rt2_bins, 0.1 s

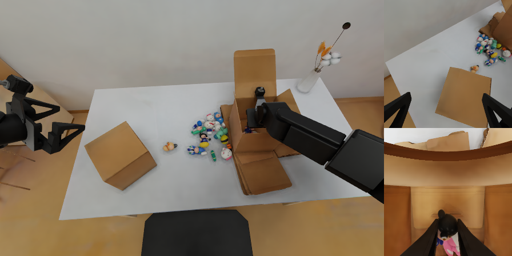R 577 -218 97, 38 0 -93, 3 -100 2, 26. L 452 336 314, 63 -43 -64, -57 -82 0, 99. Base. Camera 220 24 672, 50 0 -87, 0 -100 0

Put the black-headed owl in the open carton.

0 124 128 124 128 130 128 155 128 128 128 128 128 128 3 128 128 128
